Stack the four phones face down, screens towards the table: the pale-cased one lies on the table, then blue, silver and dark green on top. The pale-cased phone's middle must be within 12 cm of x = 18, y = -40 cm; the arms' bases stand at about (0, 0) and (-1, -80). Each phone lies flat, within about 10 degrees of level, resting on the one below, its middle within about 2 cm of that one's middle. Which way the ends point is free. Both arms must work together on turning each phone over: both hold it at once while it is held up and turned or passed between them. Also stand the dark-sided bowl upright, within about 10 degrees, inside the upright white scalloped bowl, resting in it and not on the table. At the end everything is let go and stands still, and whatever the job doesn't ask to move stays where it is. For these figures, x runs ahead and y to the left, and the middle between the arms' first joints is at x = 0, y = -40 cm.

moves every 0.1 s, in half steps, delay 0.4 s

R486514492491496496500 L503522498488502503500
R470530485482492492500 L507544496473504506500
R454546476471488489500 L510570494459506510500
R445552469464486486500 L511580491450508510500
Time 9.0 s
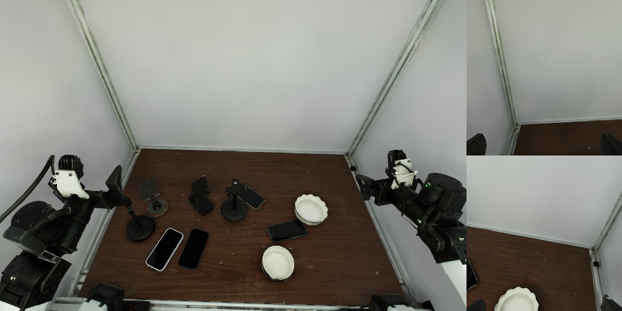C546 R604630359486531594598493517089 L418609344503493600600505497089

R448552465462486482500 L515580487448510509500
R451546463462488482500 L518582483445512509500
R453548462461488481500 L523586480445514509500
R453548462461490481500 L525588476444514507500
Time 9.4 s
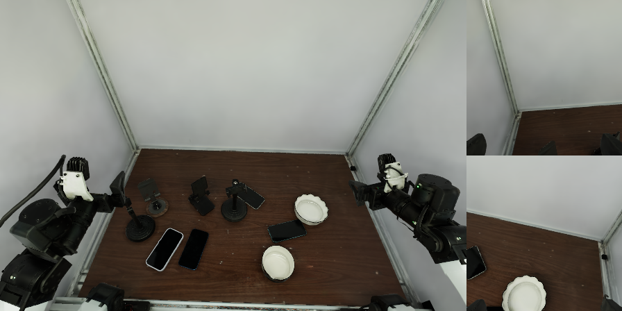C546 R597637356479543588596493526089 L418618345503509600599509496089

R456550463461490481500 L527588475444514507500
R456550460461492483500 L526586473446514506500
R457548462462492485500 L528586472447512505500
R457544462463494484500 L529584470447512505500
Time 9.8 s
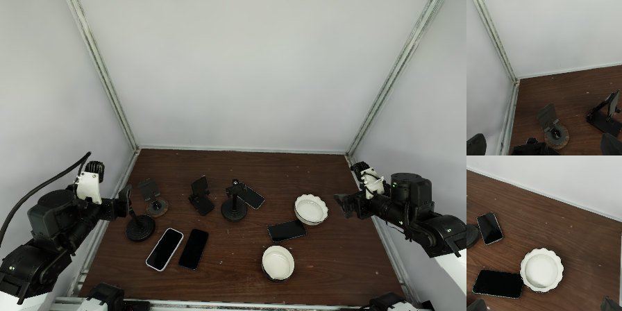C546 R587647351475562575592490539089 L419632344505537593599513490089

R472522472475498489500 L524556474463510503500
R472522475475498489500 L522558474464508502500
R471524473475496489500 L523560475464506502500
R472518479479496491500 L523550475469506499500
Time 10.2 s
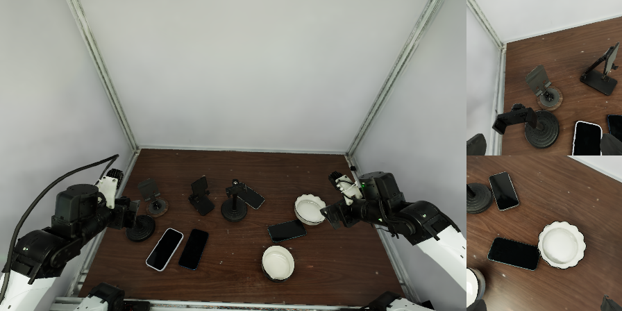C546 R579657346476578558587491548089 L422645342506559580597515482089

R467526475476494491500 L525566476462506501500
R462528471473494490500 L526578473456506504500
R464518474477494492500 L523570475463506503500
R458524471473492493500 L526578473458506503500
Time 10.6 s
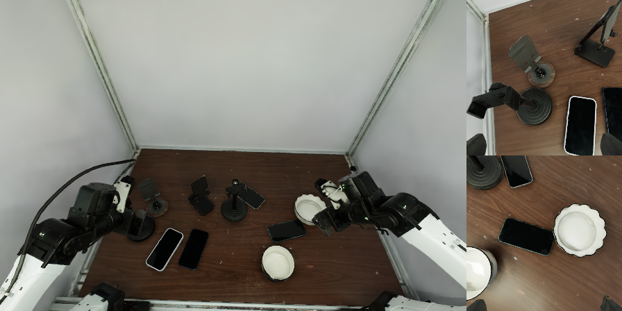C546 R573663342478587545584493554089 L424655340506574568596514477089

R459528468470492492500 L525578472457506502500
R463520473475494493500 L523564473463506500500
R459526468470492492500 L527570471460506502500
R457528465467490491500 L530574469457506502500
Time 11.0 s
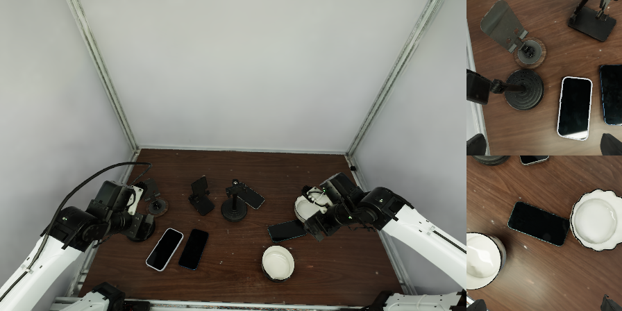C546 R567670339483593531581495559089 L427667338503586550595513472089

R462518471474492494500 L527562471464506502500
R459528466472492491500 L526570469460506502500
R463532464472492491500 L526568469462504501500
R462528466473492493500 L525564472463504500500
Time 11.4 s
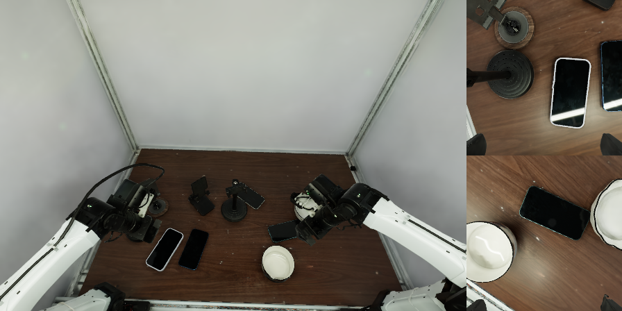C546 R562676336487598517577499564089 L431677337502594533594510467089

R470532471475494493500 L523564473469504499500
R480526477482498497500 L520552479480502498500
R485518481487498498500 L518544483485502497500
R486516483490498499500 L517536486487502498500
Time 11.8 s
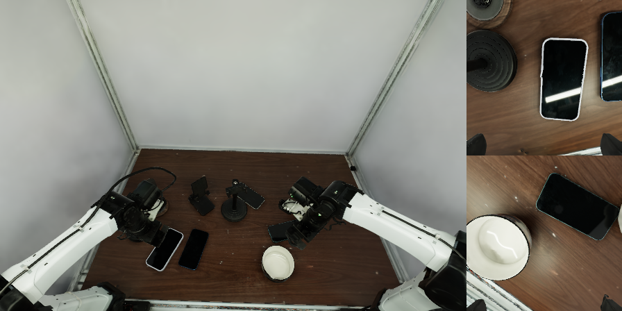C546 R555683333491600504573504568089 L433689334499599514593506464089

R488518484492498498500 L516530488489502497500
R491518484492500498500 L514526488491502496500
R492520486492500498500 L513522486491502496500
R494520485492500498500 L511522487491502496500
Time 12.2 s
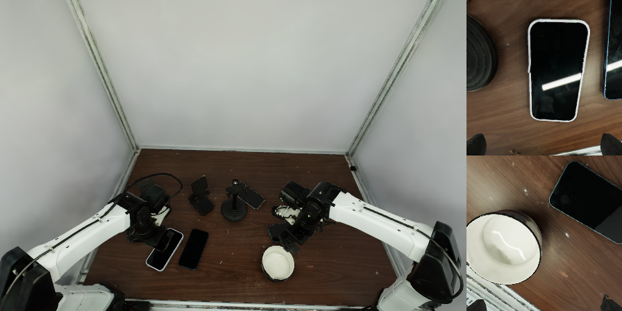C546 R553687331493600497572507569089 L435696333498600506593504463089

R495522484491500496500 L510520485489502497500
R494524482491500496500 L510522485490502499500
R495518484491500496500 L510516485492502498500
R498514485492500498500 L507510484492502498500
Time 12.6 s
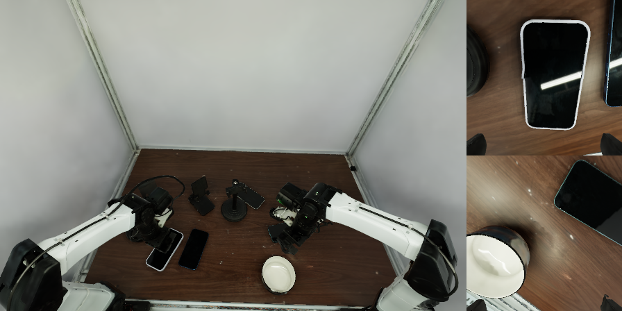C546 R552688330493600496572508569089 L436699333498600504593503462089

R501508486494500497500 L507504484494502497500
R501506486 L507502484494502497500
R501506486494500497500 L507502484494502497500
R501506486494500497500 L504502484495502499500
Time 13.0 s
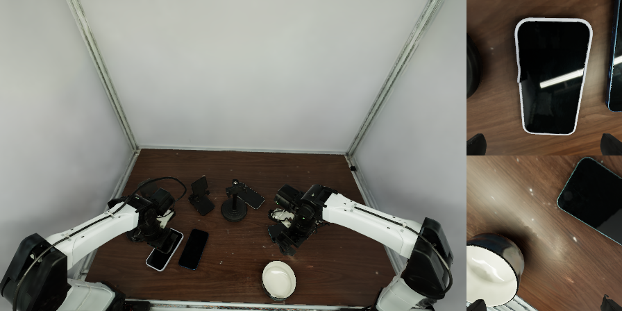C546 R551691330494600494571509570089 L436702333498600503592503462089

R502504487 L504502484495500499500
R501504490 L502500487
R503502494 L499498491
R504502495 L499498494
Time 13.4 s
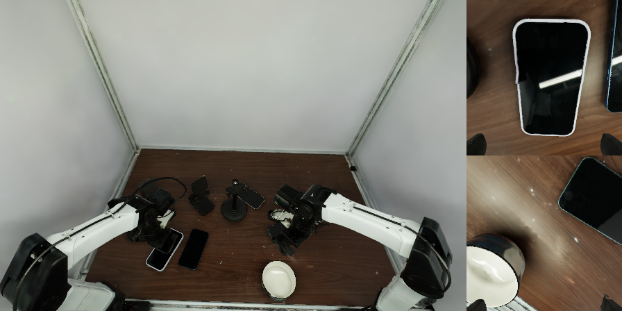C546 R551691330493600494571509570089 L437702333499600502592502462089

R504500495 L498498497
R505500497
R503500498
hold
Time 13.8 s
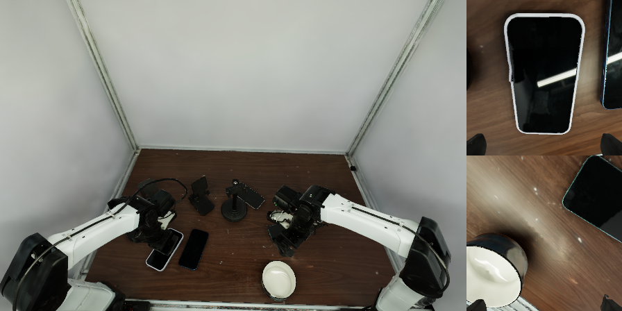C546 R550692329493600493571510570089 L437703332500600500592501462089

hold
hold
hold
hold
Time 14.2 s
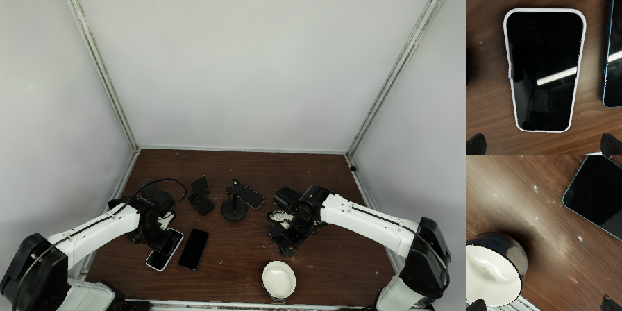C546 R551692329494599492571510569089 L437703331499600500593501462089

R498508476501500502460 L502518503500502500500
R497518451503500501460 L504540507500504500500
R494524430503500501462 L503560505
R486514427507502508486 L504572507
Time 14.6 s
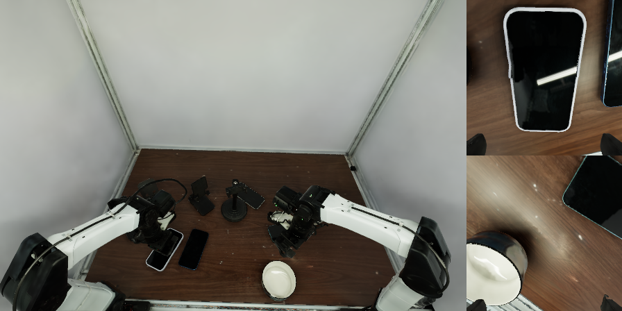C546 R551692329494599492571510569089 L437703331499600500593501462089

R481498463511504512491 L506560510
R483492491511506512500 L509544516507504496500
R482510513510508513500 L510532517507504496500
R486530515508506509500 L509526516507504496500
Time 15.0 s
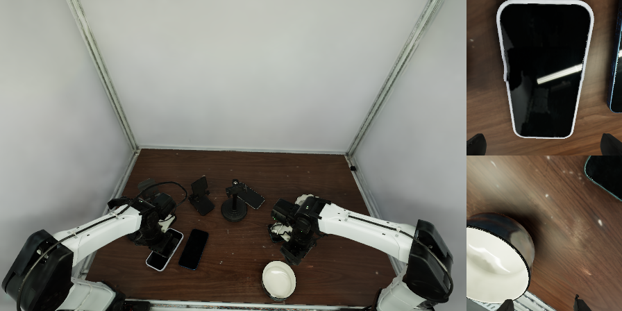C546 R553697319500599488570509571041 L437708330498600498593501462089

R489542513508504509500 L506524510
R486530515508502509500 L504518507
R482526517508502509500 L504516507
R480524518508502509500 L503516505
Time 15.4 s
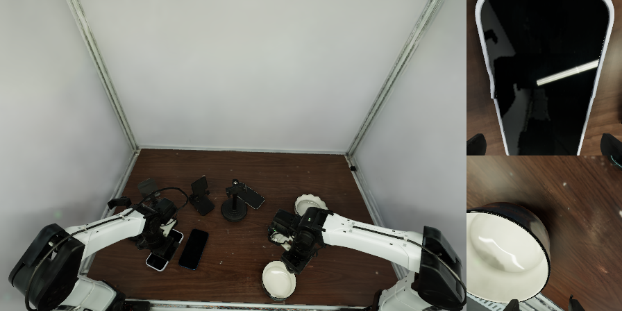C546 R552700314498599489571509570037 L437714331499600499593501462089

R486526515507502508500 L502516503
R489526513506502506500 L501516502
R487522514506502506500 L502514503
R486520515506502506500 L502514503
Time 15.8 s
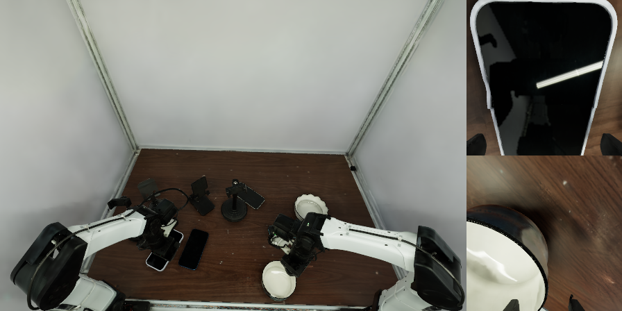C546 R552704314497599490571509569037 L437715331499600500593501462089

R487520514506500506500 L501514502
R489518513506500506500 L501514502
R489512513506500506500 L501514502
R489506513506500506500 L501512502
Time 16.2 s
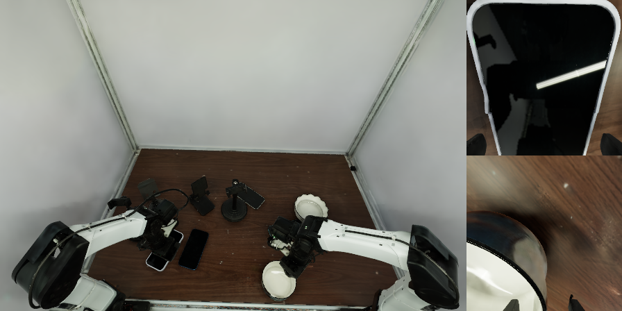C546 R552708314497599490572509569037 L437716331500600500593500462089

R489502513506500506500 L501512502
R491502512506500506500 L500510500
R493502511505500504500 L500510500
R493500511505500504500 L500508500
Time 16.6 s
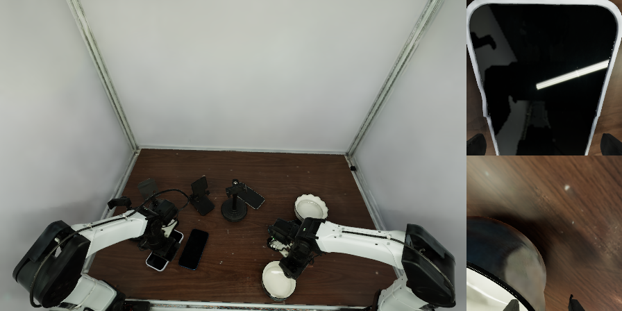C546 R552710314497599490572509569037 L438717332500600500593500462089

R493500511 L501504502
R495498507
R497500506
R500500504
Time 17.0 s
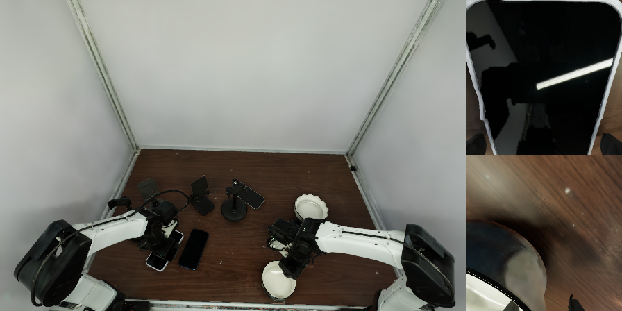C546 R551711314496599491572509569037 L437718331499600500592501461089

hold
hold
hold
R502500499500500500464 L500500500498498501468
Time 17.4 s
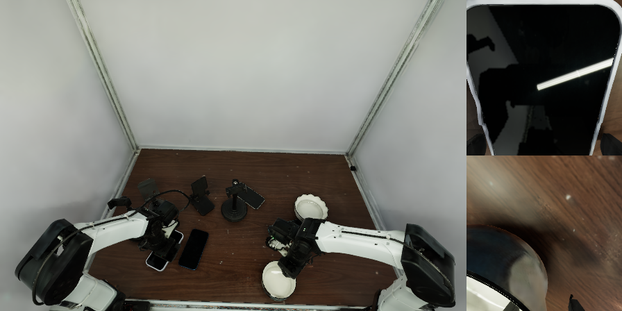C546 R550711315495600492571510569037 L438718332500600500592500460089

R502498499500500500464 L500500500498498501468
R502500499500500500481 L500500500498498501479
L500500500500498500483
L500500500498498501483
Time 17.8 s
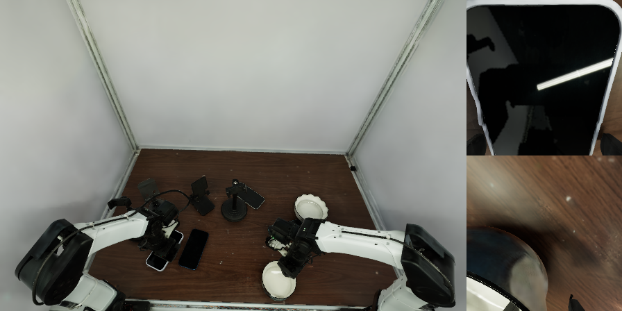C546 R550711315494600492571510569028 L438718332500600500592500460083

L500500500498500501483
hold
hold
L500470500
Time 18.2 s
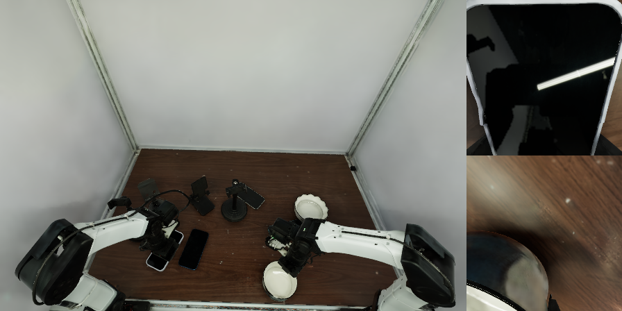C546 R550711315494600492571510569005 L438718332499600500592501460075

L500440500
L500434500
L511412507506502494490
L517400509512504489490
L523386508513506486490
R500478500 L537388509518512476490
R500458500 L550396506523520468490
R501428502 L558418504525526463490
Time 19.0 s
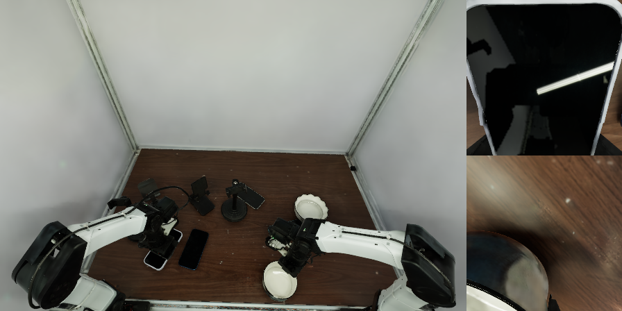C546 R550711315494600492571510569005 L438710331499600498592500460075

R499400505 L563430505527528459490
R488402511 L554446513524522465490
R496398525504500507496 L557450515525522463490
R513404531 L564454519528524461490
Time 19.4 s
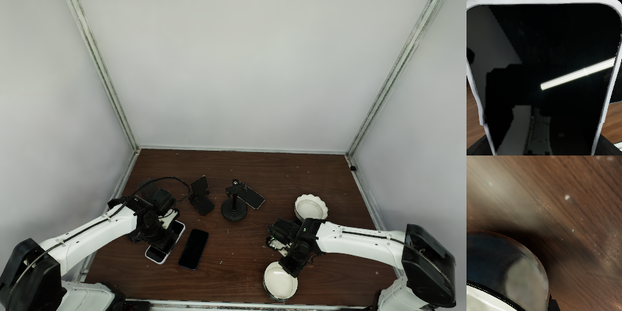C546 R551710315496600492571509569005 L442699332508600505589495455075

R517422529 L558460517526520464490
R523430544 L563460517528522461490
R534440554 L568458518531524457490
R528450549 L559462519527520463490
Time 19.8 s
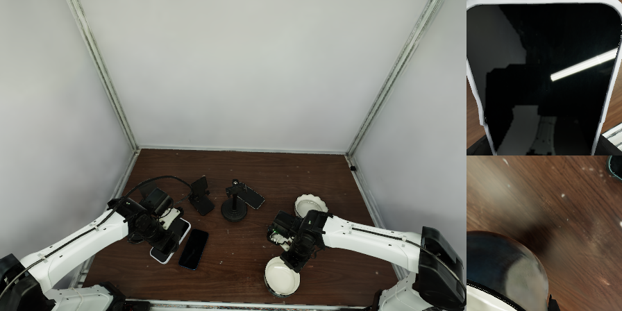C546 R551699317496600492572509569005 L449693331523597510583486446075

R529458559503496505496 L567454519532522459490
R530468564502494503496 L573446523534524455490
R524474553502494503496 L563452521530522460490
R529478566502494503496 L570444522532524456490
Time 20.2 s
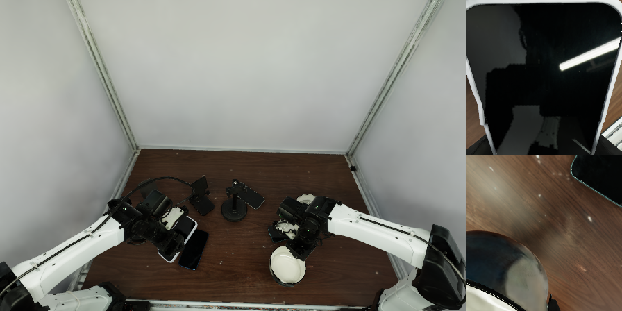C546 R557692324496600492574509567005 L455691331536592514576480438075

R530480568502494503496 L576440523535524452490
R522480559502492503496 L567444519532522456490
R527480567502494503496 L571436519534524455490
R531480570502494503496 L576428521538526450490
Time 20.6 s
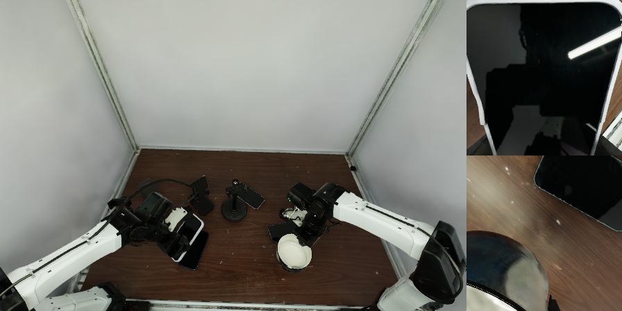C546 R562691332495600492574509567005 L461689332548586518568476431075

R525480559502494503496 L569432520534524455490
R532482567 L573428515537526451490
R534482568502494503496 L575420514540526449490
R525480559502494503496 L567426512536524454490
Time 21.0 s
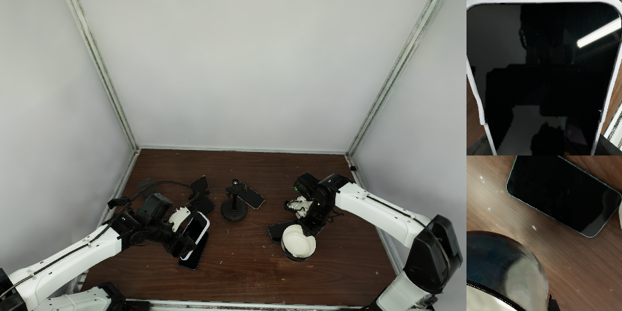C546 R567691340495600492573509568005 L467688332559578519560473425075

R532480567 L569422509538526453490
R534480568501494502496 L573416511540526449490
R527480556501494502496 L565424509538524453490
R534482563 L566422503539526452490
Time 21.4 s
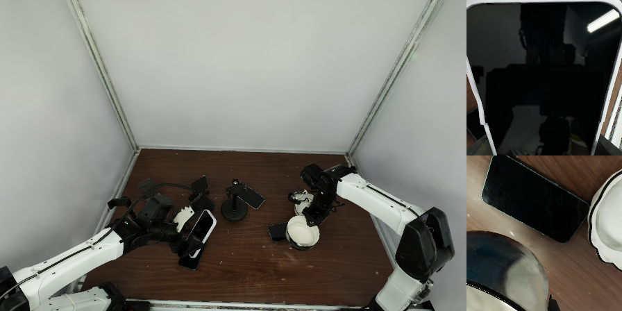C546 R573691351494600493573509568005 L475686333572566519548471417075

R539484563 L568416502540526449490
R529482555 L561416502538522453490
R536482562 L564412500538524450490
R540482562 L564406500541524447490
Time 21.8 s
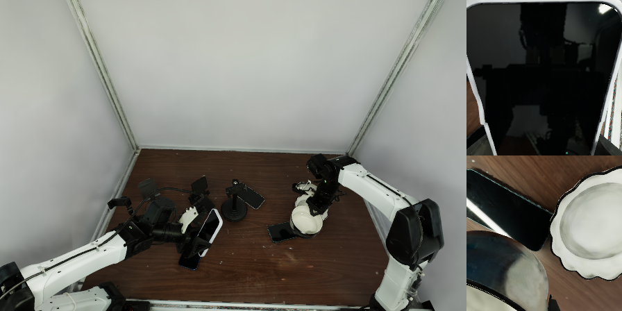C546 R578691359494600493573509568005 L481683333581556518538473412075

R530480552 L555410499537522451490
R534484554 L553410495537522451490
R534486543 L549406493535520452490
R529484543 L548408491535520452490
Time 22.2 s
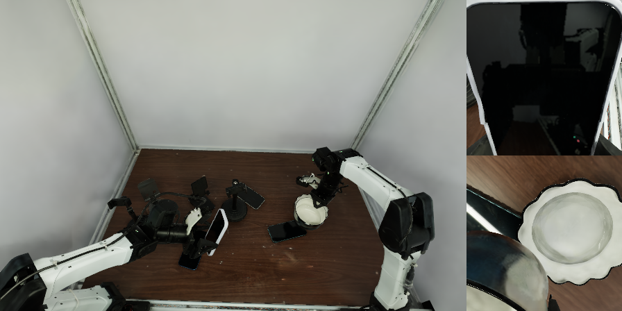C546 R583691368494600493572509568005 L488680332589544515527477407075

R525484536 L537416492531518457490
R523490524 L530418492530516460490
R516494516 L526418492529514462490
R513496515 L525420491527514463490
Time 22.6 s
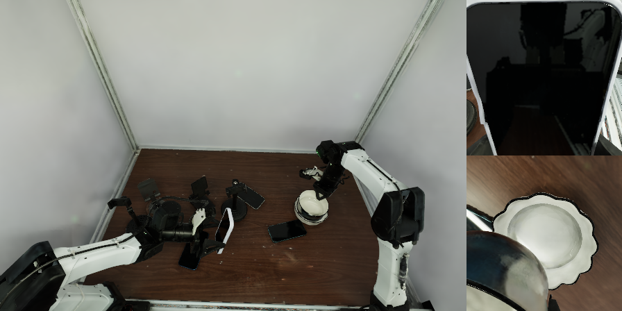C546 R588692378494600494572509569005 L495677332595529510515483403075

R514496517 L522426490527512466490
R514494517 L518428492523510468490
R513492515 L516430491524510470490
R513490518503500501496 L516430491524510470490
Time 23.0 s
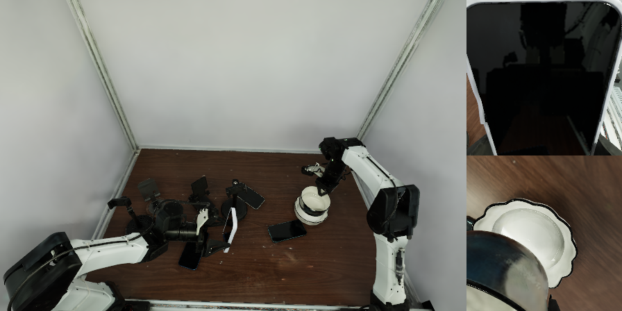C546 R591693382494600493572509569005 L499674331598521507510487401075

R512490516 L516432491523510471490
R510488513 L512434493520508475490
R506486510 L506434494518506476490
R505486509 L504434495519504477490
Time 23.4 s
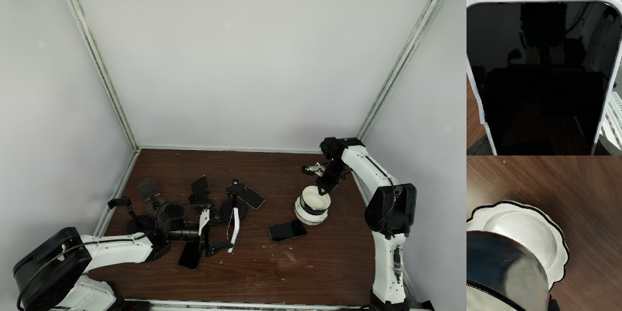C546 R593695384494600492571510569005 L501673331599515504505490401075

R502484508 L503436498518504478490
R502484508 L503438498518502478490
R502484508 L503442498517502481490
R503486505 L502448499513502483490
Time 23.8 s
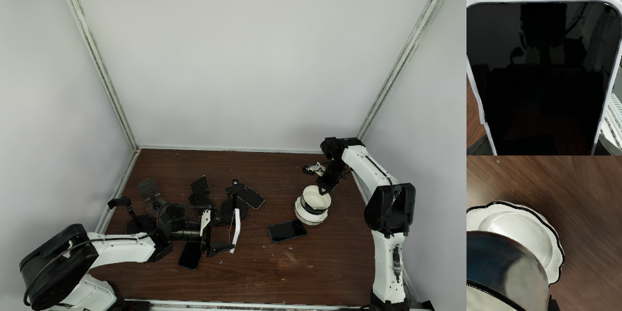C546 R593695385494600492571510569005 L503672330599513502503491400075

R504492500 L500458500511500487490
R501498495 L500466500510500490490
R500500496 L501476502508500493490
L502488503
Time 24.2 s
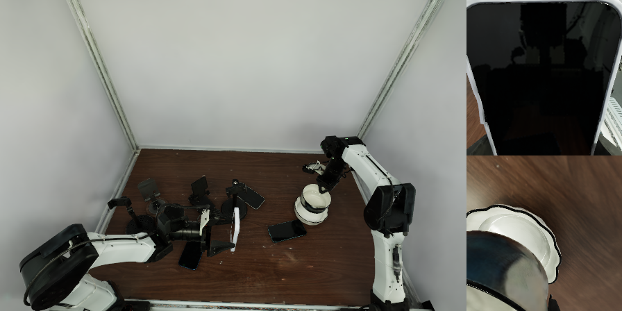C546 R594694386494600495571508570005 L503669330600508501501495400075

L502498503
L502502503
L500504504
L500504504
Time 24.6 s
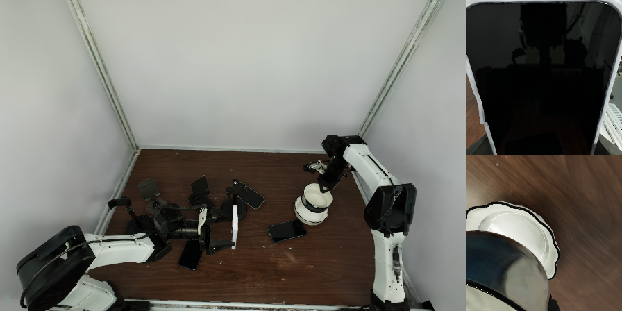C546 R594693385494600493571509569005 L503664329600503500500499400075

L500504504
L500506504
L499506503
L499508503
L499508503
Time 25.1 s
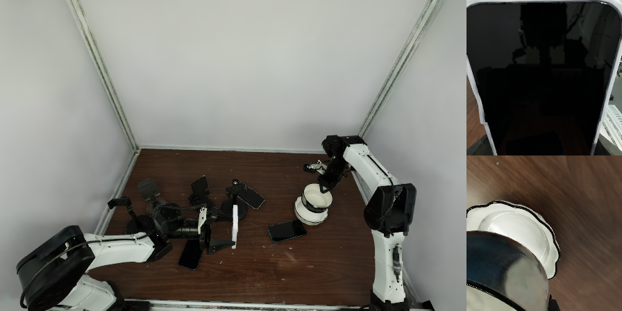C546 R594693385494600493571509569005 L503664329600502500500500400075

L499508503
L499508503
L501506502
L501506502
L500504500
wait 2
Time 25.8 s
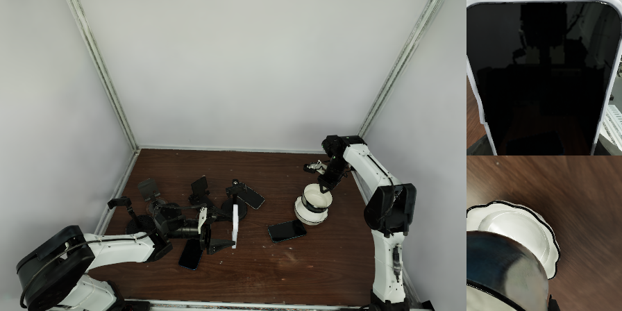C546 R594693385494600493571509569005 L503664329600502500500499400075

R497520499498500501496
R498540497
R498558497
R500574493
R501568497
R499564503
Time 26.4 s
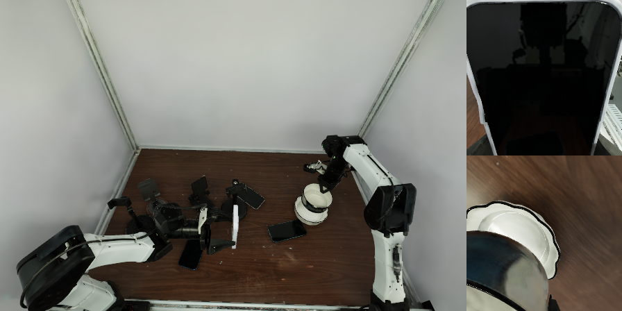C546 R594694386493600494571509569005 L503664329600503500500499400075

R499552503
R498542501
R500532500
R499528498
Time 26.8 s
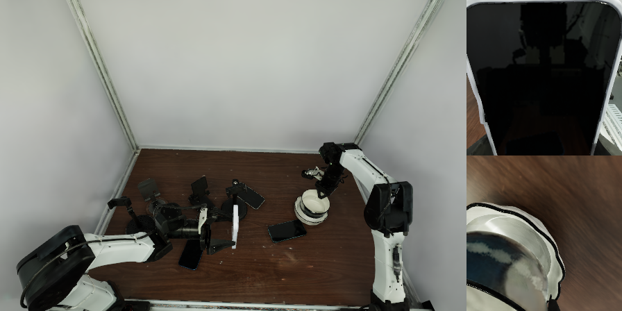C546 R594704385494599491571511569005 L503664329600503500500499400075

R500522493
R499520491
R502518492
R502516492
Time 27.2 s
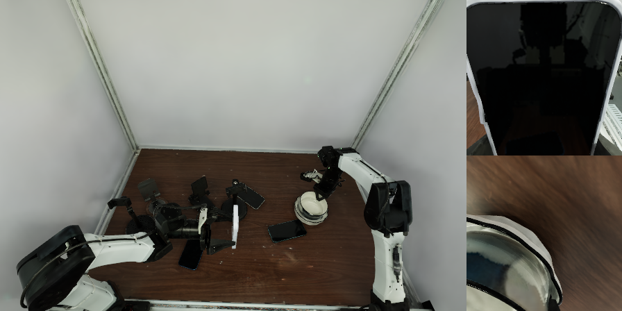C546 R594708386493600494571509569005 L503664329600503500500499400075

R502516492
R500516493
R500514493496500500514
R501508495497500499513
R501506495497500499512
